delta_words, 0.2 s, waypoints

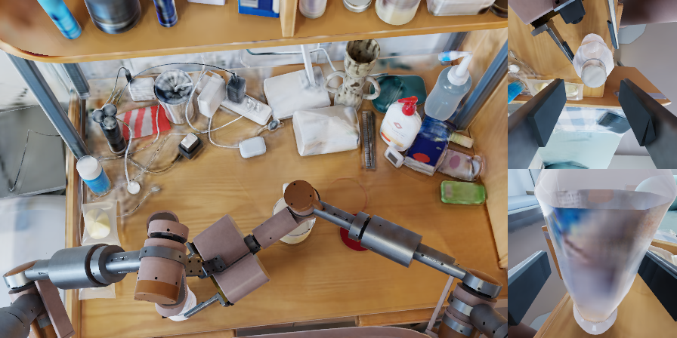R -138 1189 212, -82 25 -51, -53 0 85, 78. L -150 1065 210, -14 99 -2, 16 0 -99, 48. Camera 1306, 0 93 36, 100 0 0

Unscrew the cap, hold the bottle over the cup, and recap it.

R left 2 down 1 near 1 tipaway 0 L right 1 near 1 tipaway 0 close 2
